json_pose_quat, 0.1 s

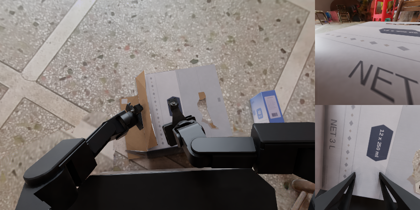R 332 -34 170, 27 10 -96, 30 -95 -1, 56. L 433 41 86, 52 -82 -24, -84 -53 0, 0. Camera 226 64 950, 23 -5 -97, -5 -100 4
{"right": {"position": [0.332, -0.034, 0.170], "rotation": [0.029, -0.978, -0.148, -0.143], "gripper": 0.056}, "left": {"position": [0.433, 0.041, 0.086], "rotation": [0.297, 0.689, -0.380, 0.541], "gripper": 0.000}}

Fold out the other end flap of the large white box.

{"right": {"position": [0.328, -0.039, 0.165], "rotation": [0.024, -0.980, -0.145, -0.136]}, "left": {"position": [0.436, 0.043, 0.086], "rotation": [0.293, 0.691, -0.376, 0.543]}}
